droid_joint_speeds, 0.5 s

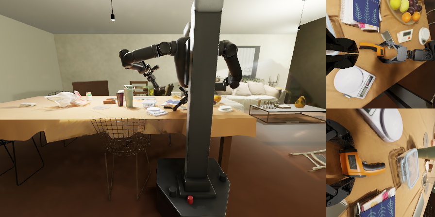R joints -29 -32 79 -116 -37 38 -16, 283 122 16, 35 67 -66, 91 -42 6, 74. L joints -12 76 -18 -110 17 0 -84, 325 278 198, -21 -53 -82, -93 37 0, 0. Camera -1075 246 355, 97 -1 -24, -1 -100 0

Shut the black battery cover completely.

[0.01, 0.00, 0.01, 0.01, 0.01, -0.02, 0.00, 0.03, 0.00, 0.00, 0.00, 0.00, 0.00, 0.00, 0.00, 1.00]
